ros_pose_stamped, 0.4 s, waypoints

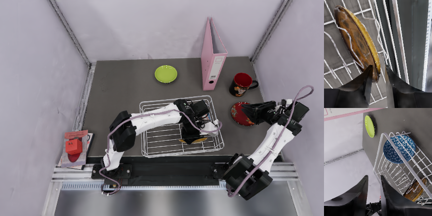R 237 -340 246, 81 30 -50, -47 -17 -86, 21. L 124 -94 128, -31 -37 -87, -95 18 26, 22. Camera -154 16 964, 48 3 -88, 0 -100 -3
right_pose: {position: {x: 0.2374, y: -0.3401, z: 0.2459}, orientation: {x: -0.710, y: 0.497, z: -0.285, w: 0.410}}
right_gripper: {position: 0.0212}
left_pose: {position: {x: 0.1238, y: -0.0939, z: 0.1279}, orientation: {x: 0.637, y: -0.728, z: 0.038, w: 0.249}}
left_gripper: {position: 0.0225}

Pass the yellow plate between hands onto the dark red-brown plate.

right_pose: {position: {x: 0.2453, y: -0.2846, z: 0.2590}, orientation: {x: -0.759, y: 0.453, z: -0.239, w: 0.402}}
right_gripper: {position: 0.0360}
left_pose: {position: {x: 0.1237, y: -0.0939, z: 0.1279}, orientation: {x: 0.637, y: -0.728, z: 0.038, w: 0.249}}
left_gripper: {position: 0.0000}
